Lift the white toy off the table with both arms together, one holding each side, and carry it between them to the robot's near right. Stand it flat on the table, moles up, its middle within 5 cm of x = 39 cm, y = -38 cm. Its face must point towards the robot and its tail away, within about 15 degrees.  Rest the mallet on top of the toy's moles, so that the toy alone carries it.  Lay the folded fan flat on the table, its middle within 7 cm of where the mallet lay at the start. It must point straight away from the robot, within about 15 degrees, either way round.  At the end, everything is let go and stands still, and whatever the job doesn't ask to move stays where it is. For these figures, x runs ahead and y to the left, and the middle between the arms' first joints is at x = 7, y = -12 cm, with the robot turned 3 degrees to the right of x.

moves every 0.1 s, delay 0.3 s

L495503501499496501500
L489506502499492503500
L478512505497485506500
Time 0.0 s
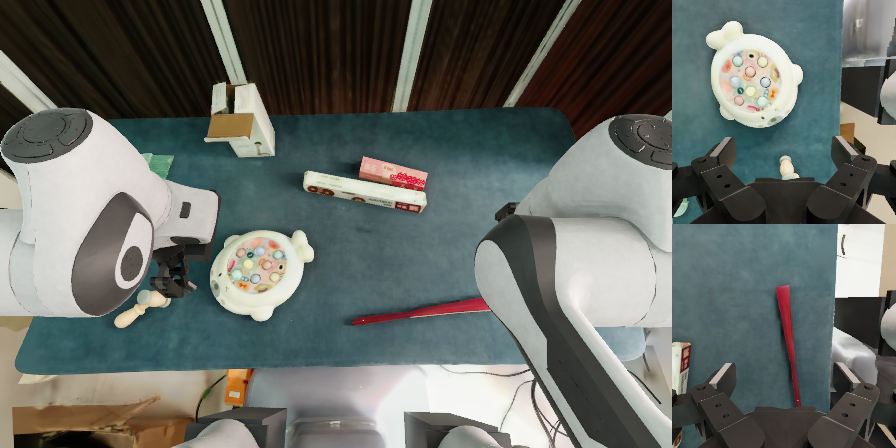C566 R564646295501600498500498400085e563557179 L439644298499600499498499400085e439558180

L472515507496480508500
L464519509494475509500
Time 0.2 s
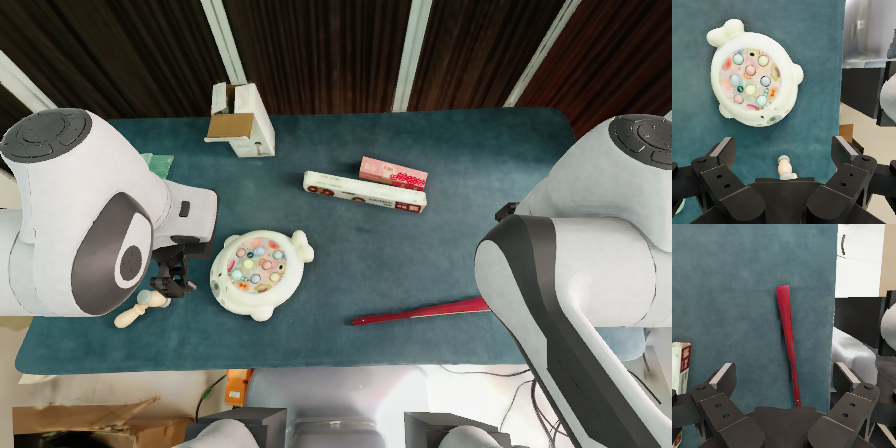C566 R564646295501600498500498400085e563557179 L435645298496600497508498400085e440557182

L460521510493472510500
L458522510491470510494
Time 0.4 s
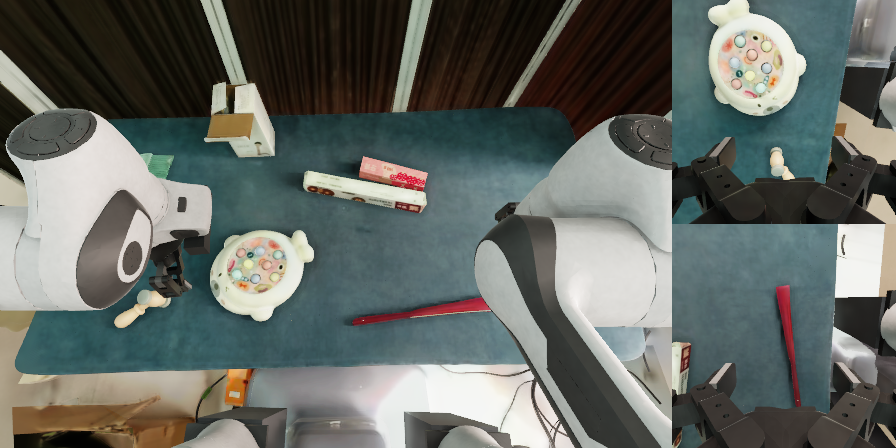C566 R564646295501600498500498400085e563557179 L429649299491599493525495403085e442555188

L459522510490470509494
L459520510489470507493
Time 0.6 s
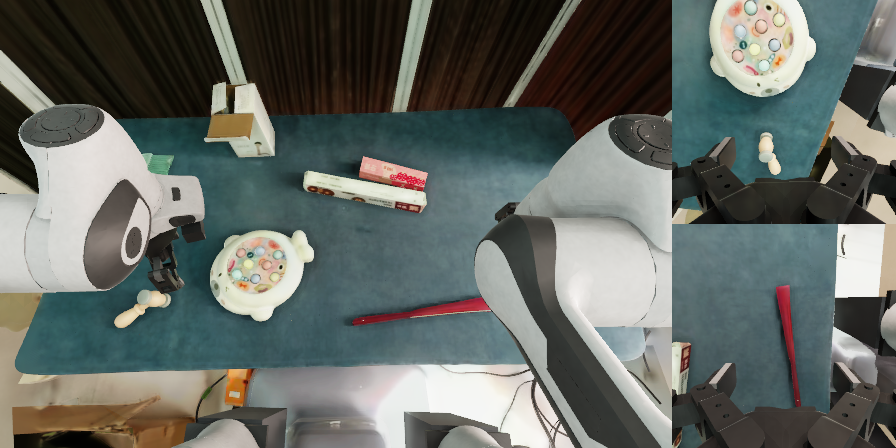C566 R564646295501600498500498400085e563557179 L422652300488598487540493409085e443553195

L458520510488470506500
L459520510487471505500
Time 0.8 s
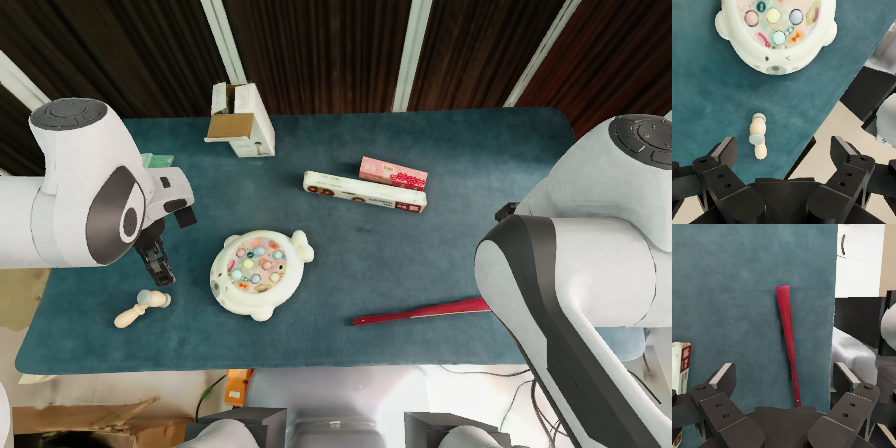C566 R564646295501600498500498400085e563557179 L414657301486596477561490421079e443551206

L459521511487471504500
L460520510487470502500
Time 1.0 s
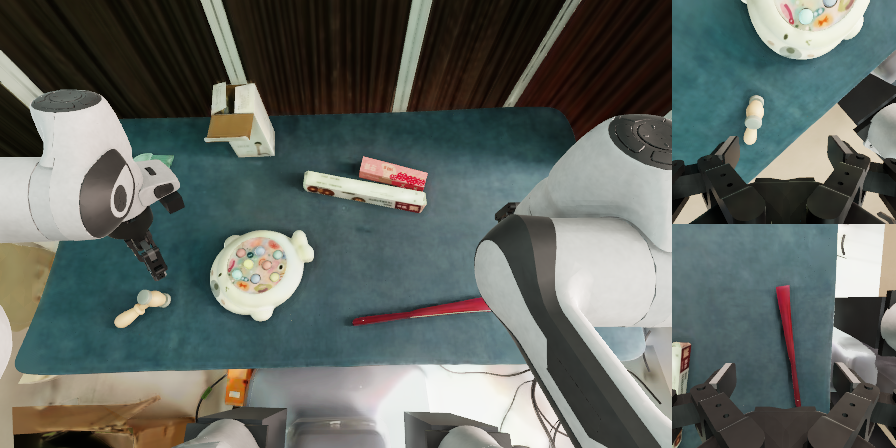C566 R564646295501600498500498400085e563557179 L405662302489593466578487438077e439550219

L459520510487470500500
L462520510487470498494
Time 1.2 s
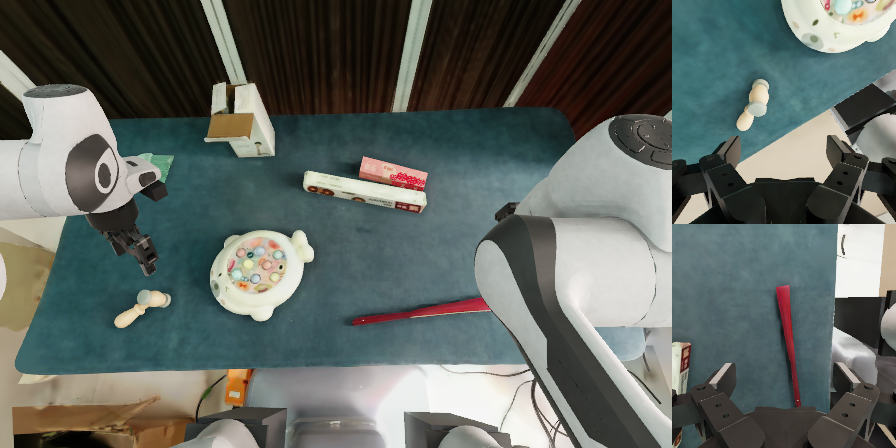C566 R564646295501600498500498400085e563557179 L397667304494589455590485458077e433552232

L465521511488470498494
L476524506488470496493
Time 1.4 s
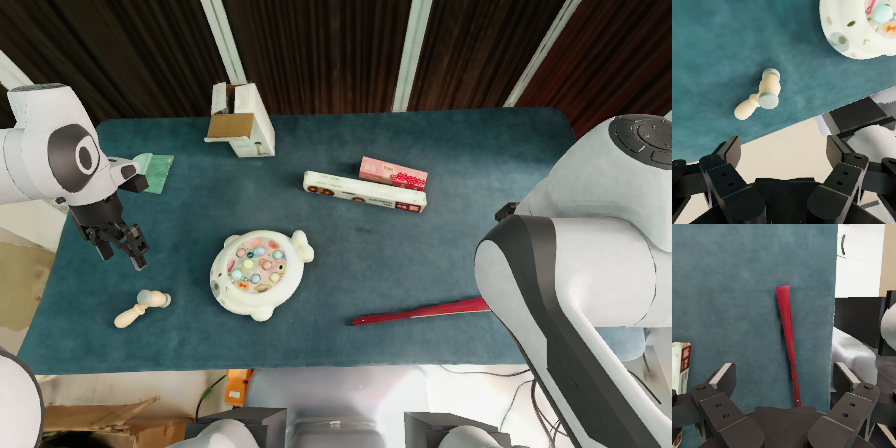C566 R564646295501600498500498400085e563557179 L388671305505585447597482481077e426556244

L485526501488470495500
L497527496490473494500
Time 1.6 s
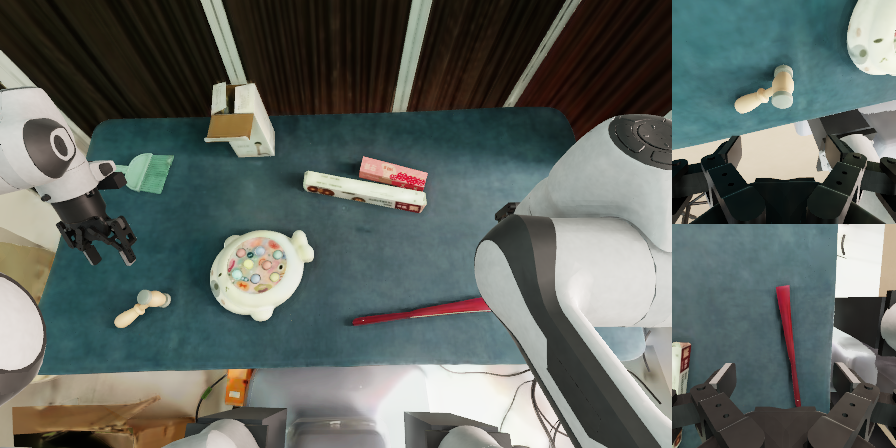C566 R564646295501600498500498400085e563557179 L379677307523578442597480511070e417565256

L503525495492477495500
L508517495495484496500
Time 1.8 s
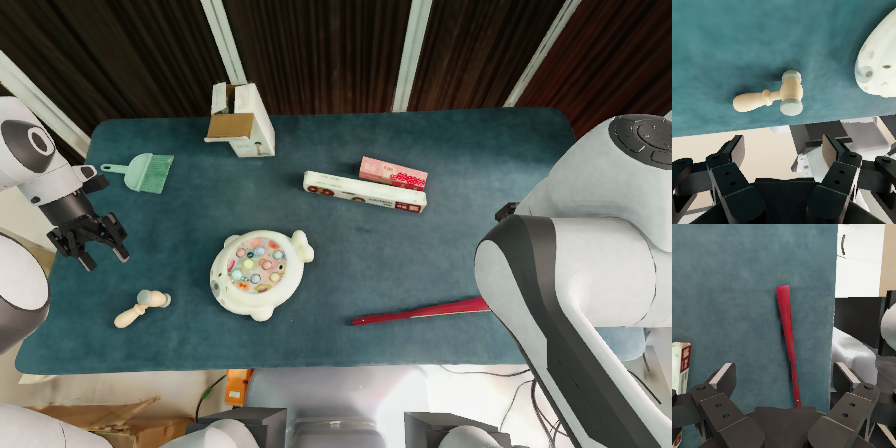C566 R564646295501600498500498400085e563557179 L377682306535573442593479529068e412570261

L507512497497490497500
L504505500499495499500
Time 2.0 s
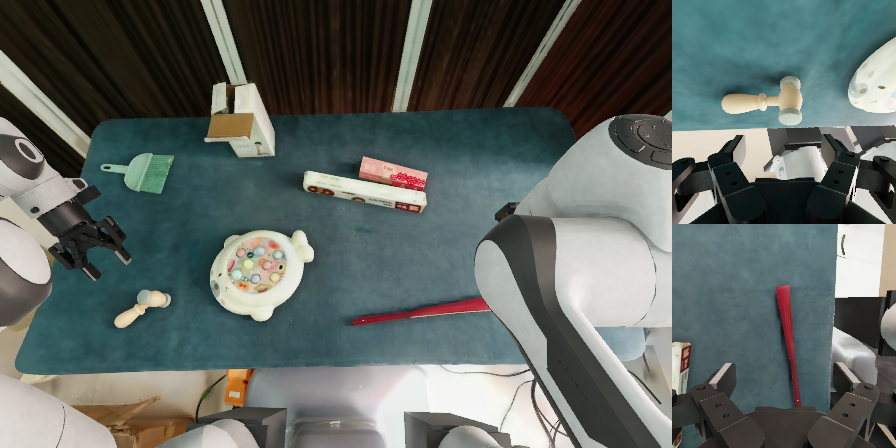C566 R564646295501600498500498400085e563557179 L378688304550568446584477548068e406575264

L501502500
hold
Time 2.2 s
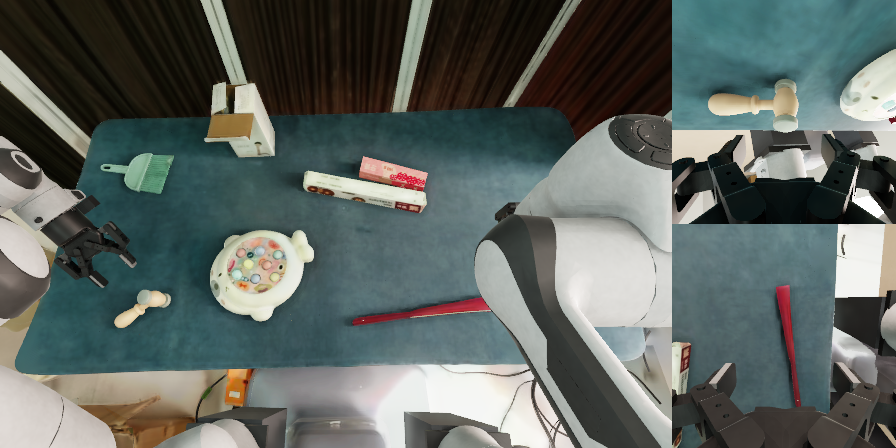C566 R564646295501600498500498400085e563557179 L379690304554566447581477554068e405576265

hold
hold
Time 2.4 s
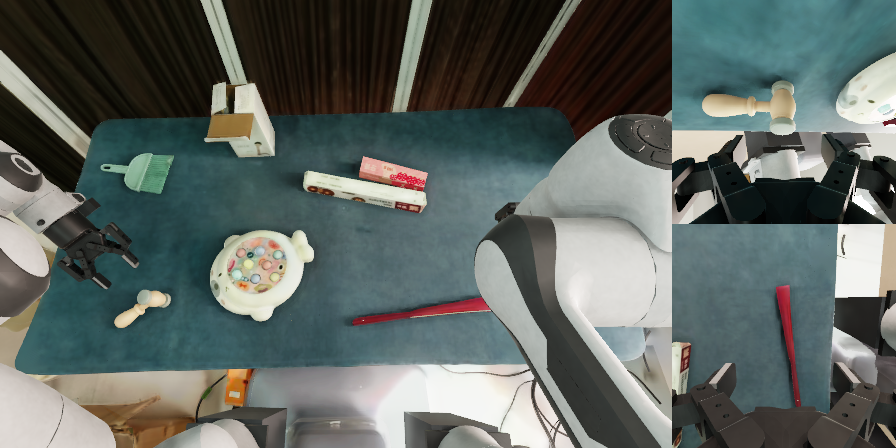C566 R564646295501600498500498400085e563557179 L379690304554566448581477554068e405576265

L507507493500503500500
L514514487500506500500
L520522480499506501500
L519523480500505501500
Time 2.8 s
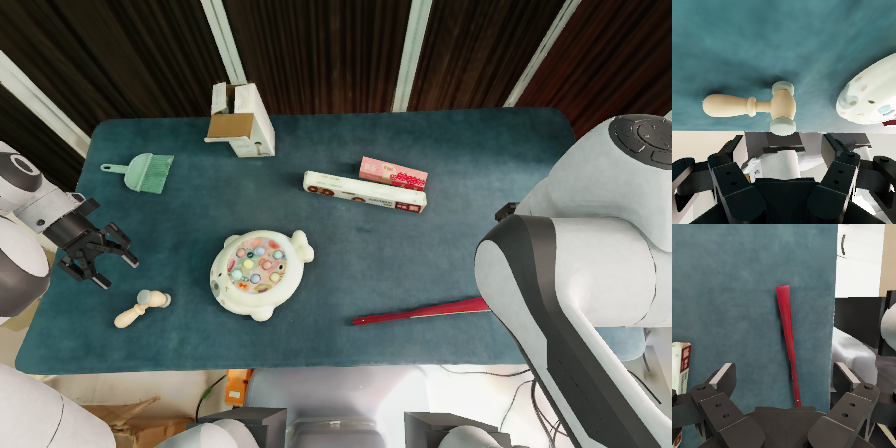C566 R564646295501600498500498400085e563557179 L379691303554566447581476553068e406576265

L513518482
L509513487
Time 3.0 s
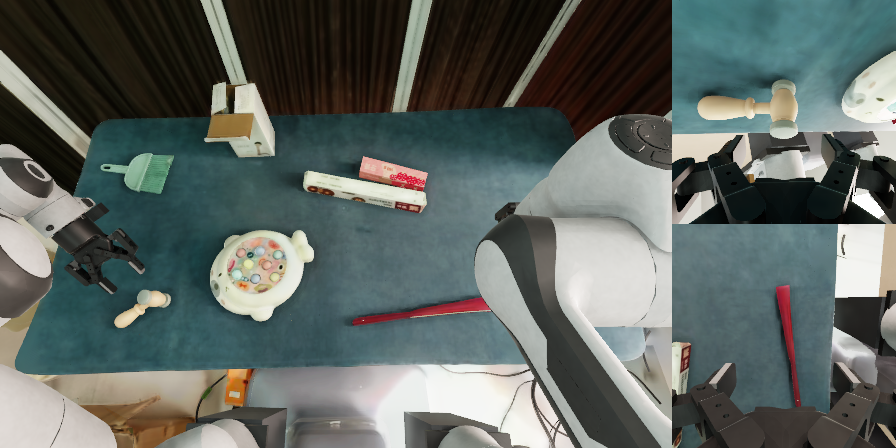C566 R564646295501600498500498400085e563557179 L384695300551565444584477550068e407575265

L504505494500500500460
L502501498500500500460
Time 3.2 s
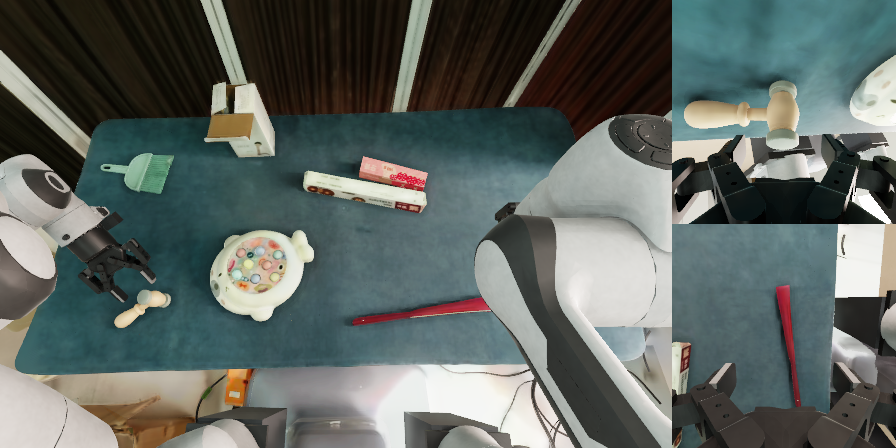C566 R564646295501600498500498400085e563557179 L387700295550566443585477548068e408574265

L500500500500500500460
L501500500500500500460
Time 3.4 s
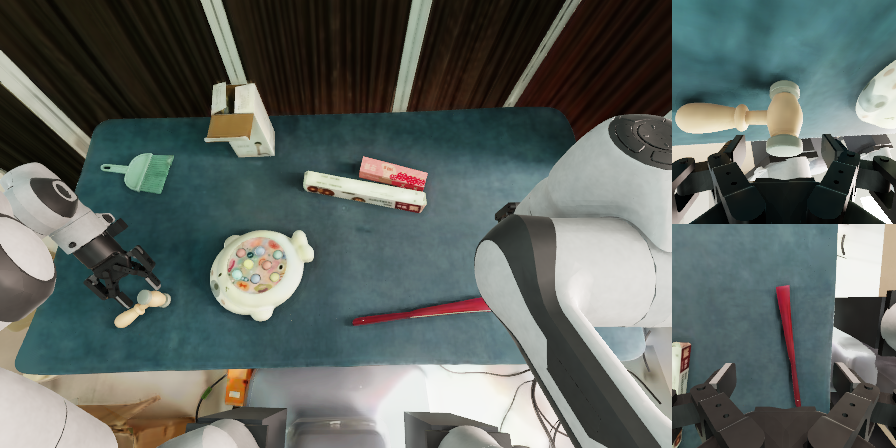C566 R564646295501600498500498400085e563557179 L388701294550566443585477548065e408574264

L501500500500500500460
L501500500500500500465
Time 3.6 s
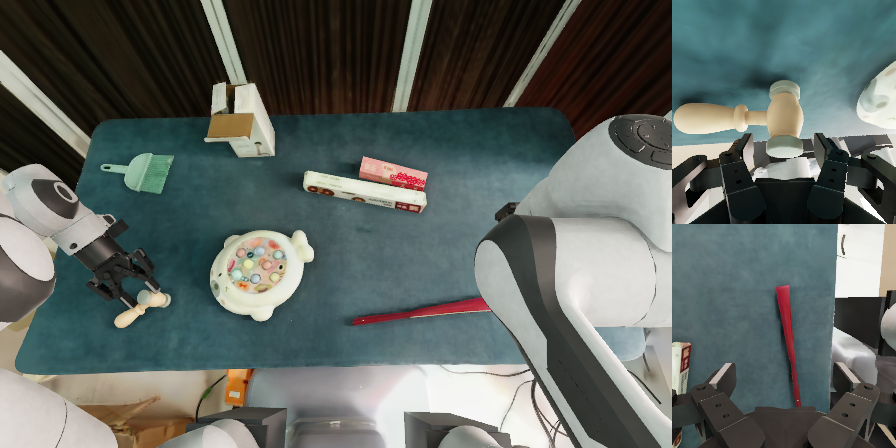C566 R564646295501600498500498400085e563557179 L388701294550566444585477548040e408574264

L500500500500500500469
L500500500500500500469
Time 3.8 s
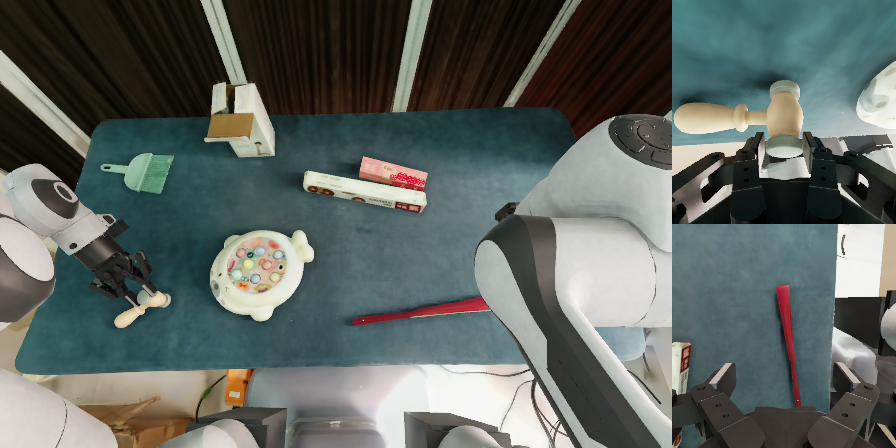C566 R564646295501600498500498400085e563557179 L388701294550566443585477548031e408574264

L500490500501501501469
L500479500503503502490
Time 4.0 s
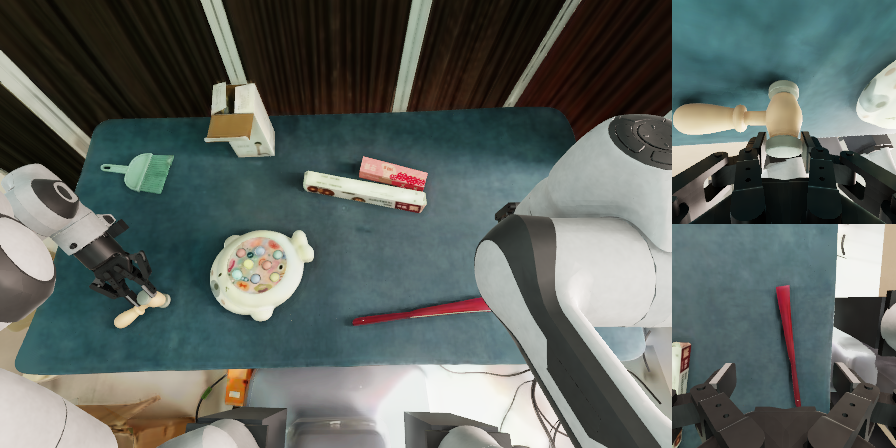C566 R564646295501600498500498400085e563557179 L388701294550566443585477548031e408574264

L500467499510509506490
L499463498515514509490
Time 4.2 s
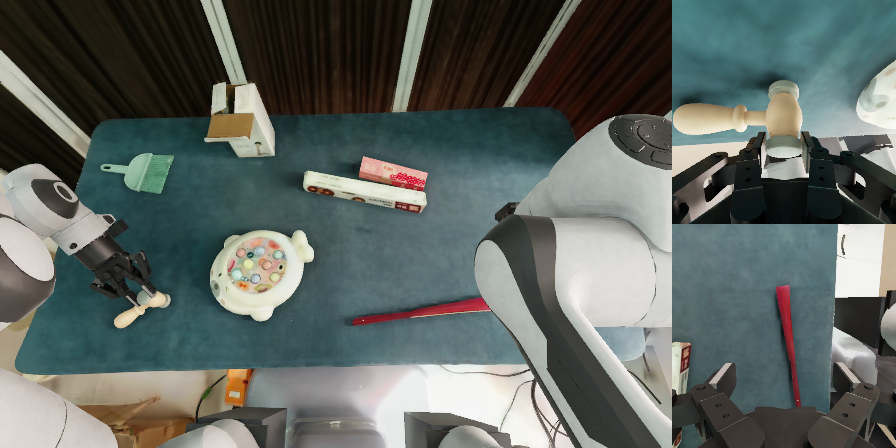C566 R564646295501600498500498400085e563557179 L388699295549567444585477547031e410572263

L508467498520518510490
L516472499522521510490
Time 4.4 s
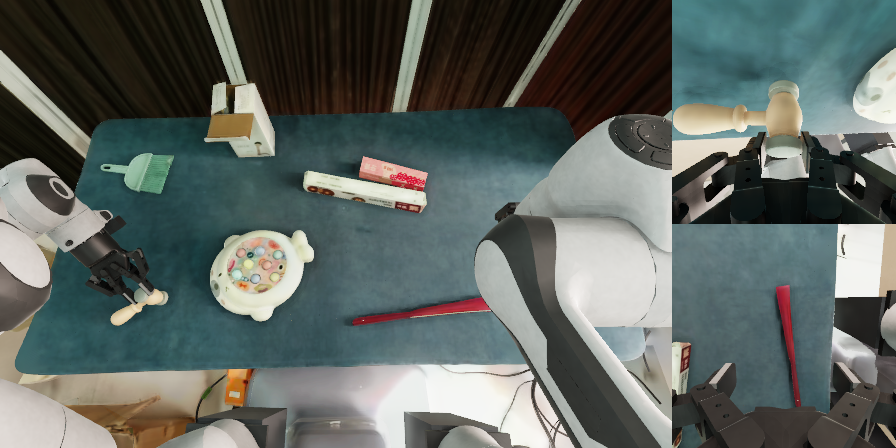C566 R564646295501600498500498400085e563557179 L388692295541574446590477538031e415565256

L530487501524521508490
L540496502524521505490
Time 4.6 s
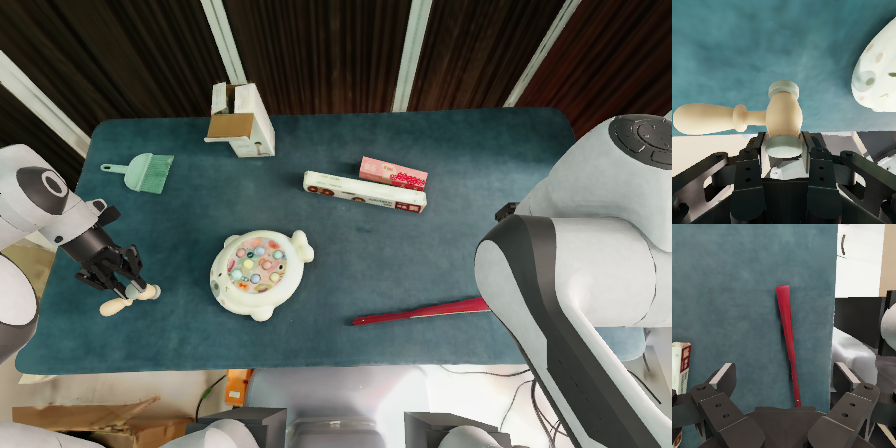C566 R564646295501600498500498400085e563557179 L389686295532581451594479526031e420559248

L544503503525520502490
L544503506525520500490
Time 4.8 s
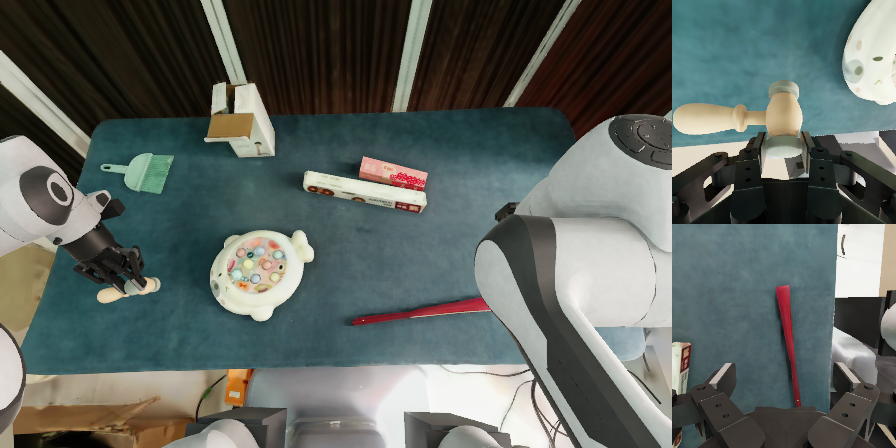C566 R564646295501600498500498400085e563557179 L394682296519591462598482507031e428553236

L545501505525521497490
L546501505524521495490
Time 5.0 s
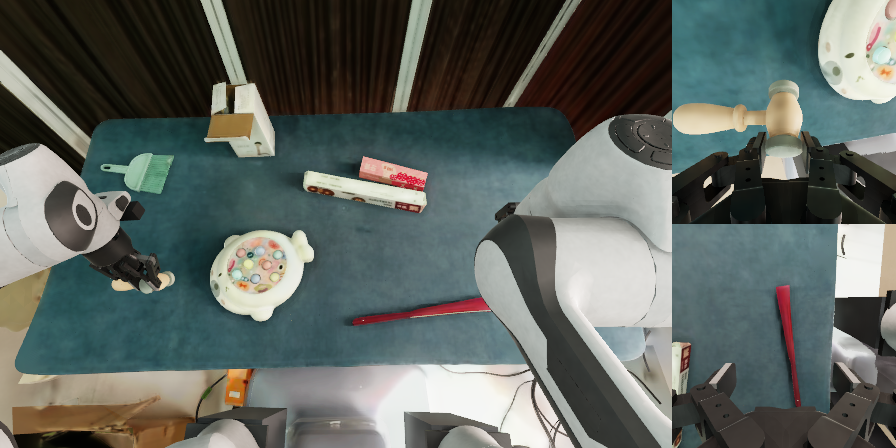C566 R564646295501600498500498400085e563557179 L404682298512596477598485488031e434551224

L545501506524521492490
L545500506523522491490
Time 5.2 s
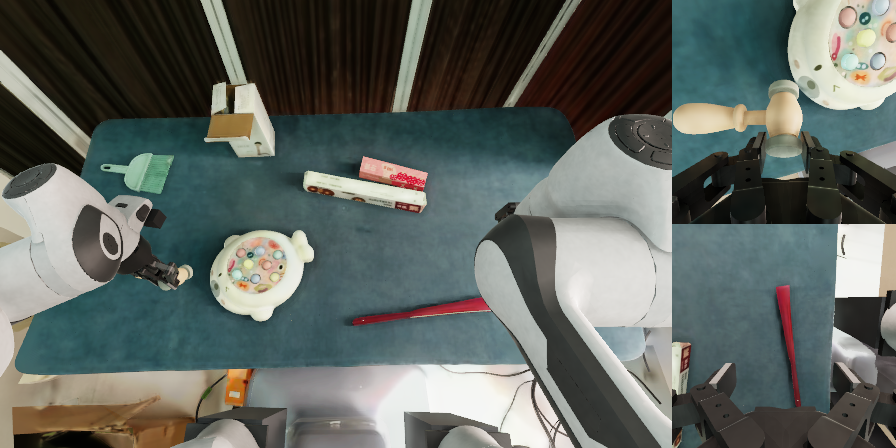C566 R564646295501600498500498400085e563557179 L413682299511599493594487470031e439550214

L545500506522522488490
L546499507521522486490
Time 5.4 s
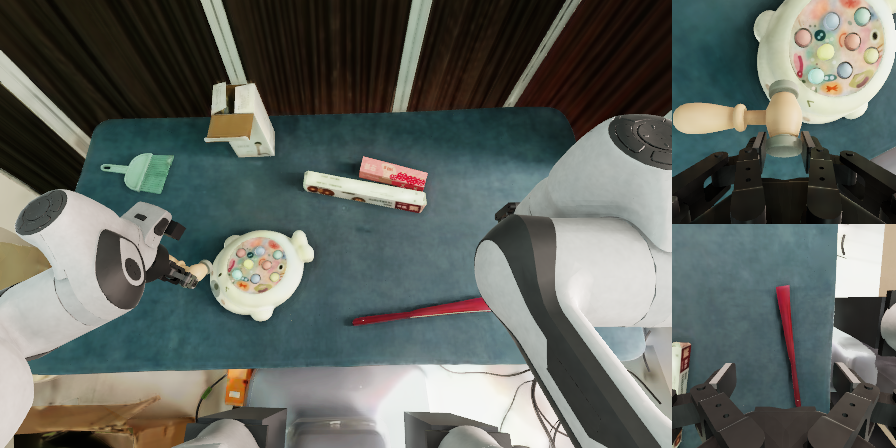C566 R564646295501600498500498400085e563557179 L425682301518598511585490449031e439551205

L540504506519521484490
L534509506518521483490
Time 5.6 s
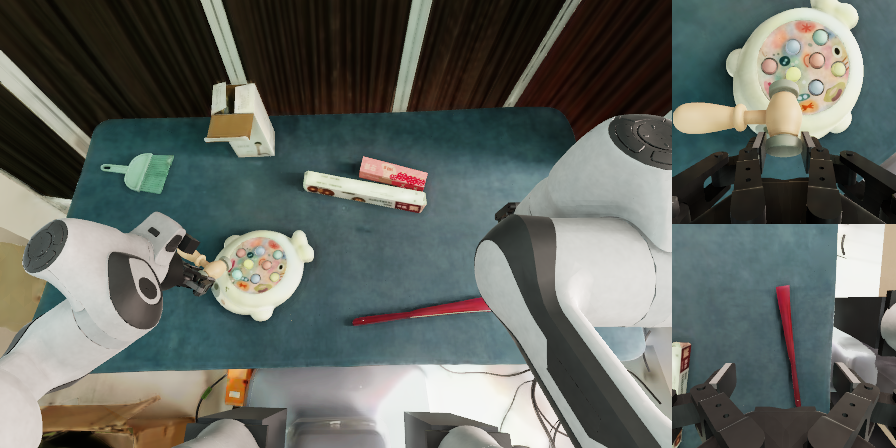C566 R564646295501600498500498400085e563557179 L432682302525595520578493437031e435551202

L521516505515519484490
L513520506513518485490
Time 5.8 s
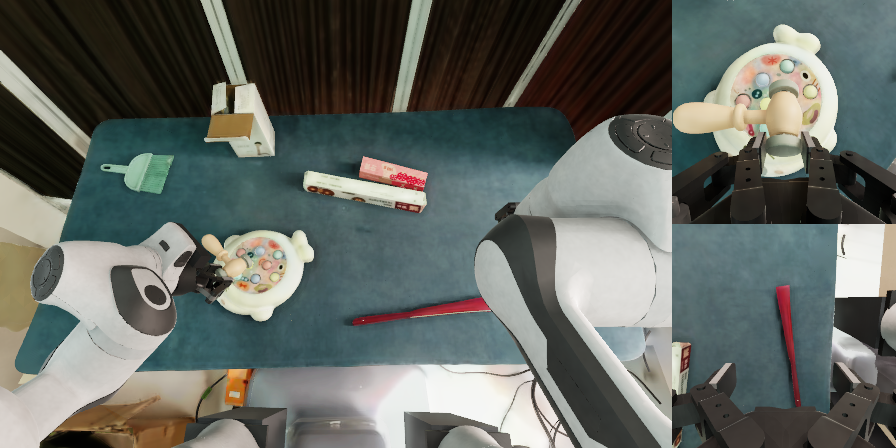C566 R564646295501600498500498400085e563557179 L441683303539588527566494425031e428552201

L505519505510514488490e511496553
L500515505507509492490e519497545
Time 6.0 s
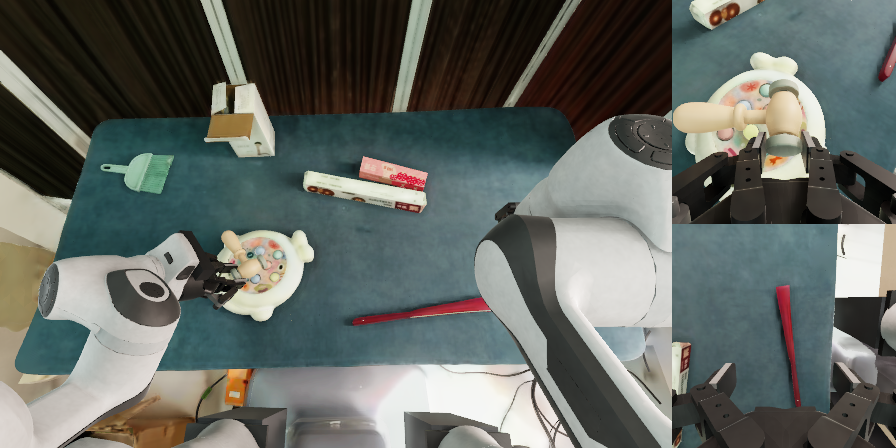C566 R564646295501600498500498400085e563557179 L446685303551581530555495417031e423552207

L499506504503504497490
L500500503
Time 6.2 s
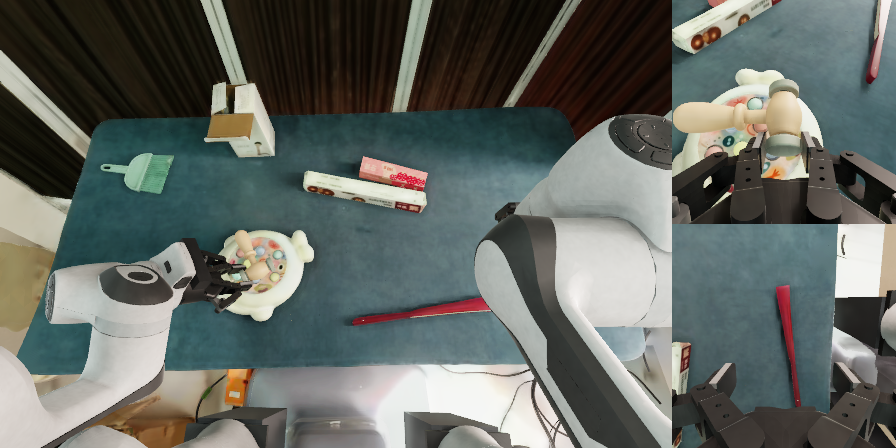C566 R564646295501600498500498400085e563557179 L448690303563572529544498410031e425551219

L500498502
hold
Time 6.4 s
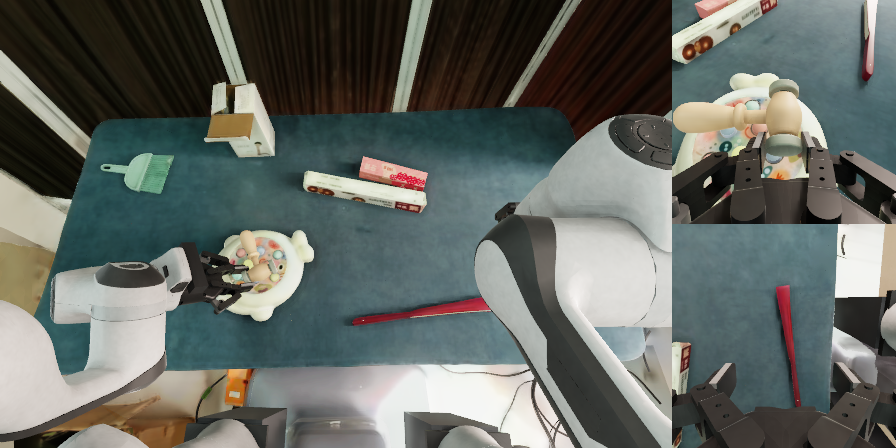C566 R564646295501600498500498400085e563557179 L447692304565571528542498409031e426551222

hold
hold
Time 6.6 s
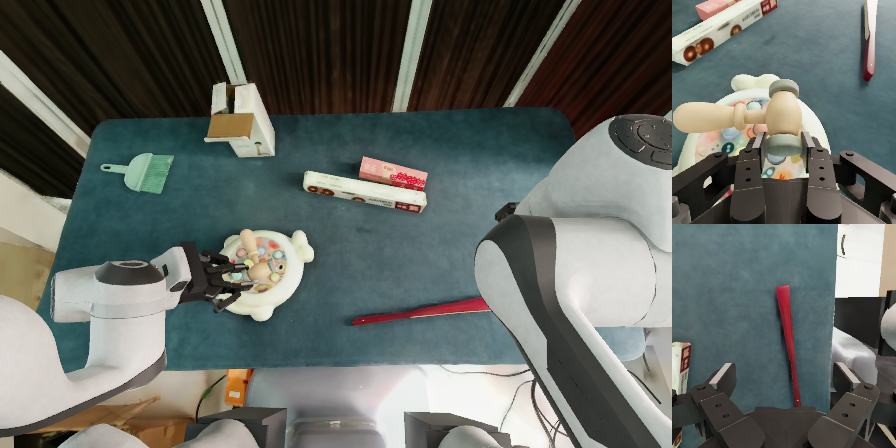C566 R564646295501600498500498400085e563557179 L448691304565571529542498409031e426551223

L500508500
L500517500
L501519501
L501514503
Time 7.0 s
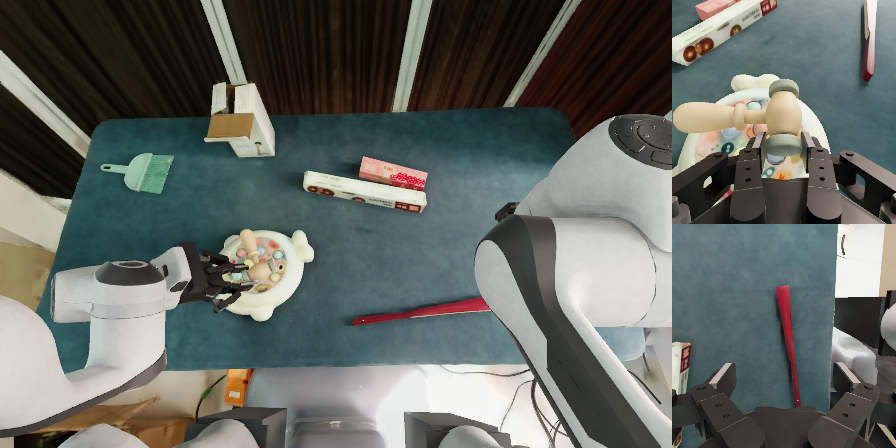C566 R564646295501600498500498400085e563557179 L447693304564571529542498409031e428551226

L500508503
L499509500
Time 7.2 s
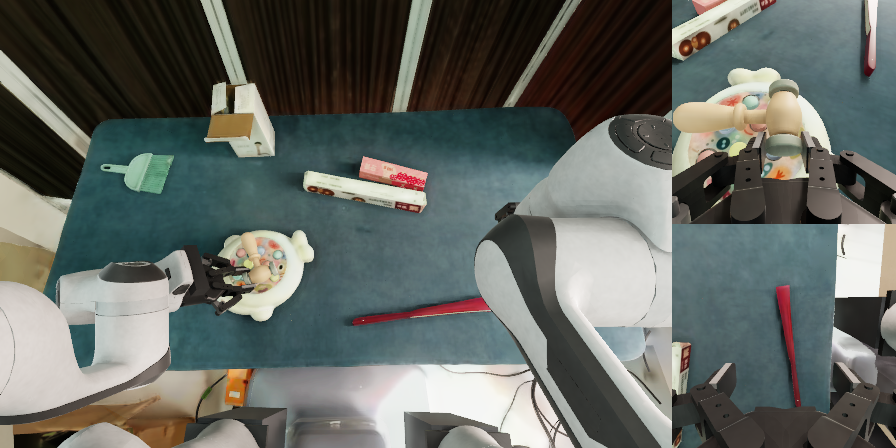C566 R564646295501600498500498400085e563557179 L448697304564571528542498409031e431552231

L500506501
L501502502
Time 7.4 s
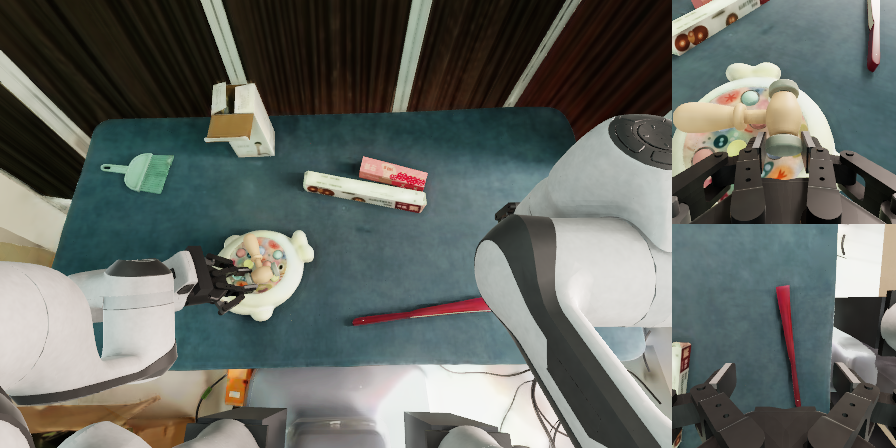C566 R564646295501600498500498400085e563557179 L448698304564571528542498409031e433552234

L501499502501500500520
L501500500500500499520
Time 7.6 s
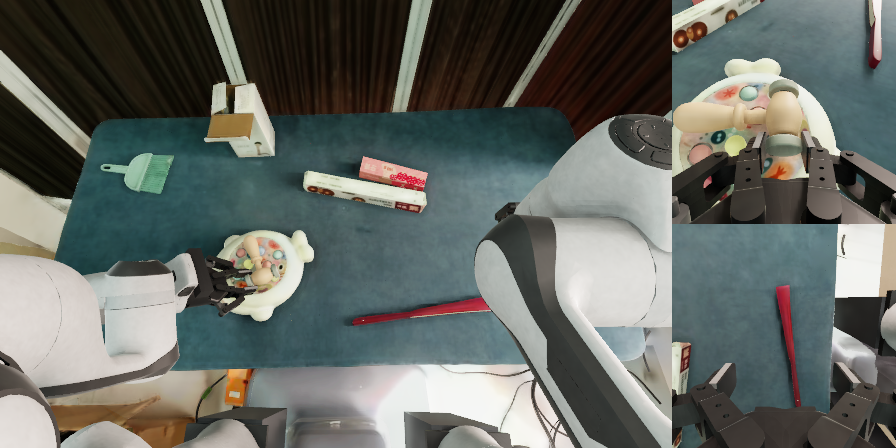C566 R564646295501600498500498400085e563557179 L447700304564571528542498409031e434553236

L501500500500500499520
L500500500500500500514
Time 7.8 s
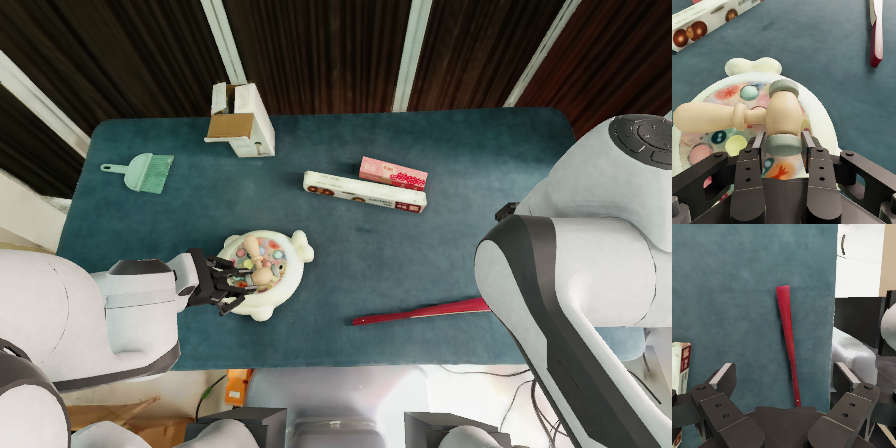C566 R564646295501600498500498400085e563557179 L447700304564571528542498409031e435553237

hold
hold
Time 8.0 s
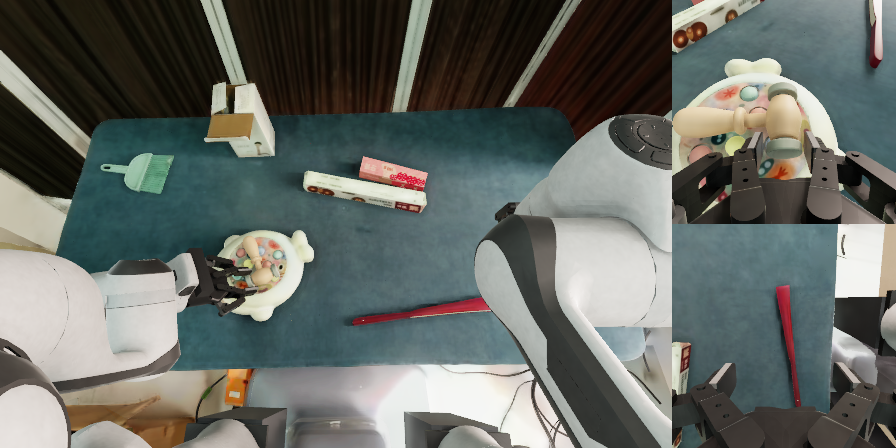C566 R564646295501600498500498400085e563557179 L448700304565571528542498409049e435553237

hold
hold
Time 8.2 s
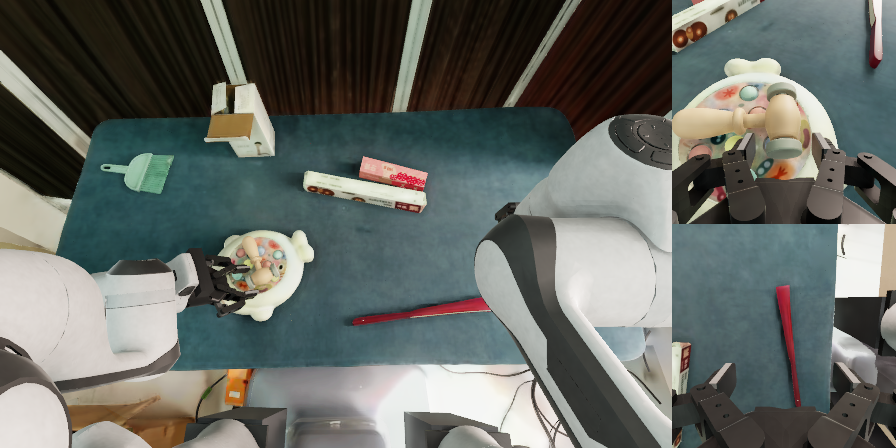C566 R564646295501600498500498400085e563557179 L447700304564571528542498409051e435553237

hold
hold
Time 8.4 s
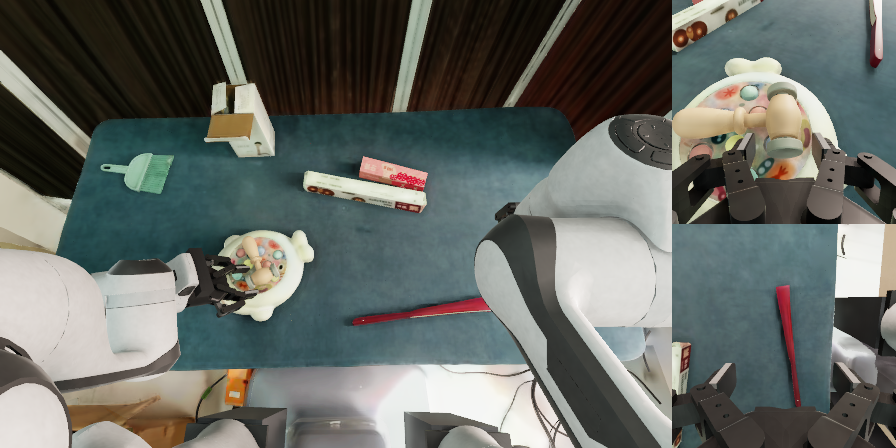C566 R565646295501600498500498400085e563557179 L448699304565571528542498409051e434553236

R511499499 L497488499
R522497499 L495475498
R542495496501499500500 L493454495499501504500
R552493494 L493445491498503508500
R558493488501499501500 L523461490497504513500
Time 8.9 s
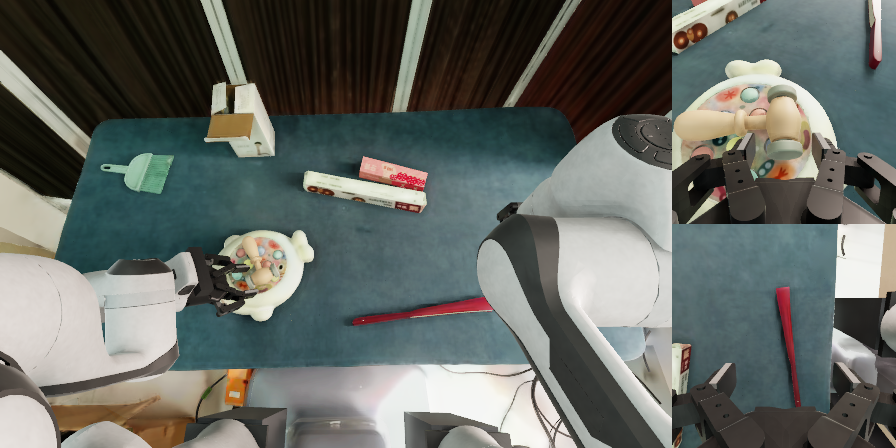C566 R568645295501600498500498400085e563558178 L447695304564571528542498409051e429552228

R558494484500498501500 L551482488496505514500e509502465
R554496479 L571502487495505515500
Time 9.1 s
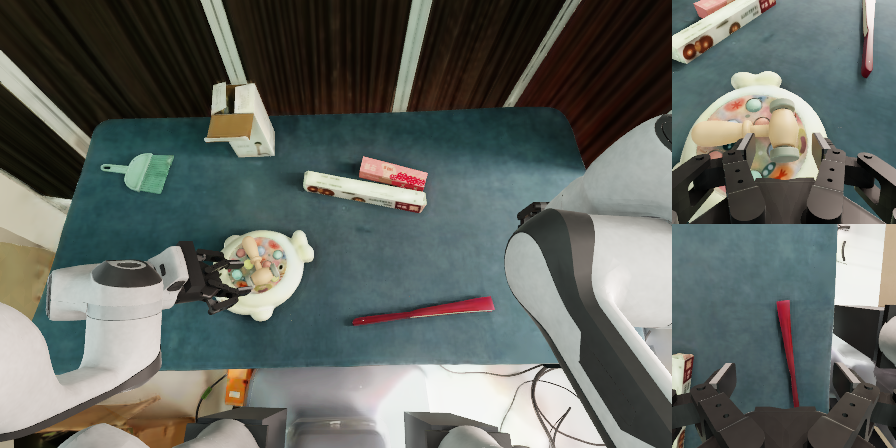C566 R582644293501600499501499400085e562558177 L447682303561575527540500408051e421553206

R551498476501498500500 L567501494496503513500
R537499480 L564498495497503512500
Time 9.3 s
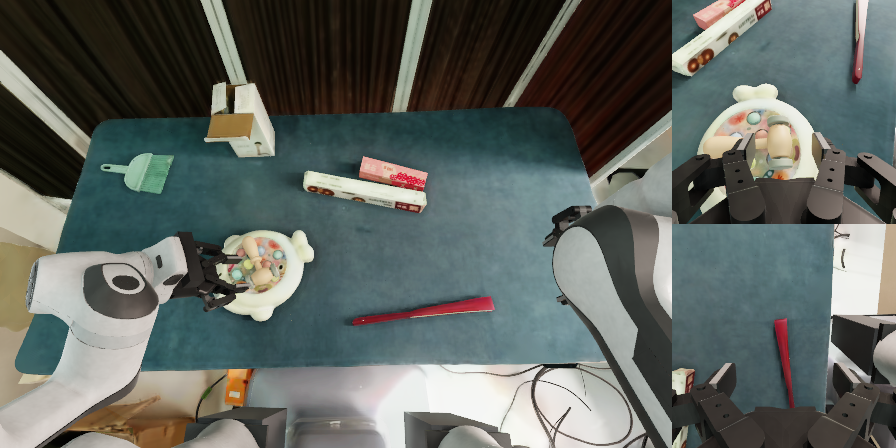C566 R594643290500600499502499400085e562559176 L460680300554582521535501406051e422553201

R526500484 L564499493496504512500
R510501493 L565499493496504513500
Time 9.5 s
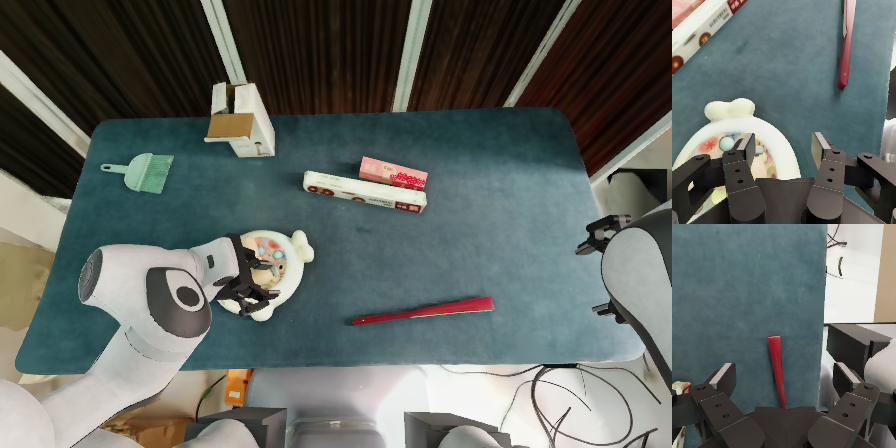C566 R602642286500600500503500400085e562559175 L470680299548586519533502406051e425552202

R504500498 L564498494497503513500
L564498494497503512500
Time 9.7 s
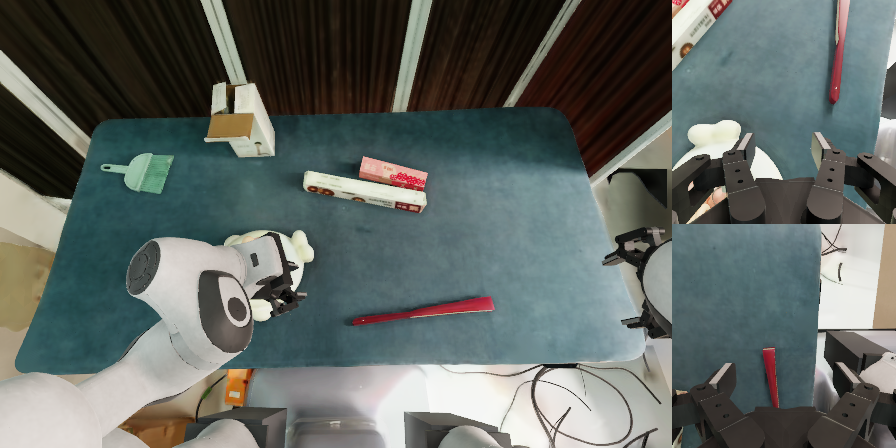C566 R608642283500600500503500400085e561560173 L488679297540591514529502404051e432551206

L563499494497504512500
L563499495496504513500
